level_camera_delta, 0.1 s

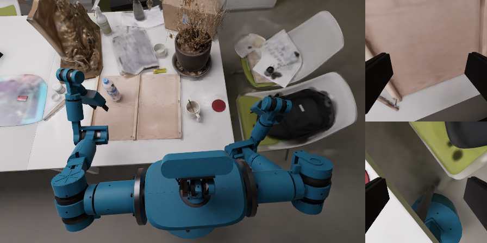R 411 1044 447, -3 96 28, 80 19 -57, 72. L -474 1031 493, 18 98 -7, 95 -19 -25, 72. Camera 1169, -1 93 37, 100 1 0

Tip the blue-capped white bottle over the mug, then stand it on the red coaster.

R500500500500500500500 L464500515509521476500
